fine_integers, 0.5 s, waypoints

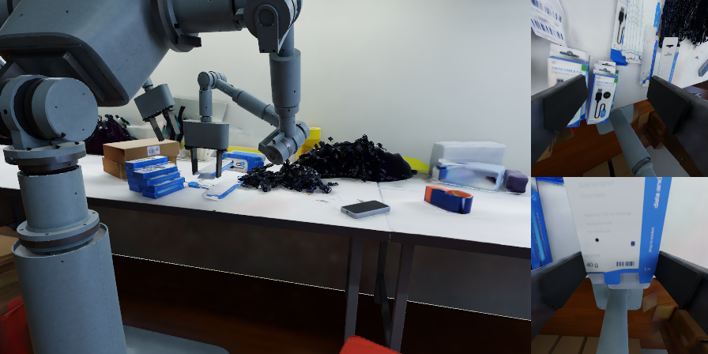R 325 -60 107, 1 4 -100, -3 -100 -4, 82. L 453 162 213, 0 -38 -93, -8 -92 38, 75. Camera -647 -542 382, 93 26 -26, 27 -96 0
32550,-5979,10705,-31024,465,-217,8250,45281,16156,21326,27529,-1151,167,7537

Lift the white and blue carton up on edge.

32548,-5468,13327,-31098,489,-429,7730,45812,15275,21301,26634,-967,163,7045
